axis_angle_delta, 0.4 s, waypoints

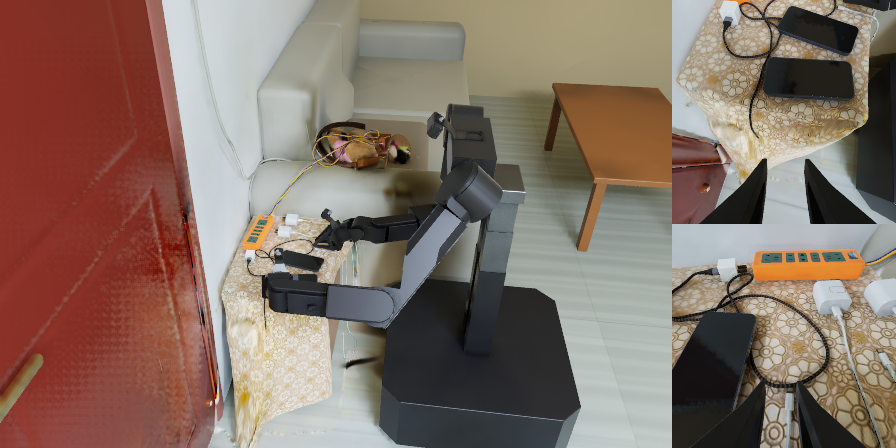R 451 -117 38, 86 -8 -50, -9 -100 -1, 24. L 503 213 104, 16 -68 -71, -98 -22 0, 28. Camera 162 1500 1239, 11 -82 -56, -99 -14 0

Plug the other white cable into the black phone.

right position: -0.1 -0.9 -1.6; rotation: -0.04 0.16 -0.99 4.2; gripper: 2.4
left gripper: 2.8
